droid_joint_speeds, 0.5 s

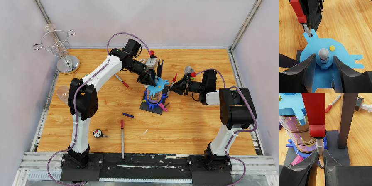R joints 1 105 42 44 -73 -15, 365 -138 113, 26 96 -9, 96 -27 -7, 10. L joints -29 121 109 -51 64 60, 347 -47 197, -26 -89 -38, -96 27 1, 26. Camera -163 7 962, 50 3 -86, 2 -100 -2

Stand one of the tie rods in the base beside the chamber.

[0.04, 0.01, 0.00, 0.04, 0.01, 0.02, 1.00, 0.00, -0.01, -0.01, 0.03, 0.02, 0.00, 1.00]
